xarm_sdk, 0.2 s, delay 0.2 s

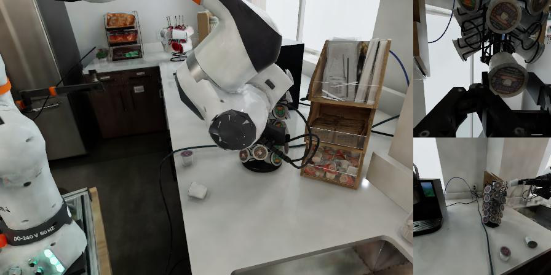R 582 -17 336, 68 73 -11, -73 68 -1, 49. Camera 181 -559 551, 35 80 -48, 90 -44 -8
arm.set_servo_cartesian([581.9, -17.1, 336.5, -176.6, 83.4, -129.5])
arm.set_gripper_position(475)

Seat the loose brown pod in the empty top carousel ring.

arm.set_servo_cartesian([592.6, -8.4, 332.1, -181.7, 82.3, -134.9])
arm.set_gripper_position(252)
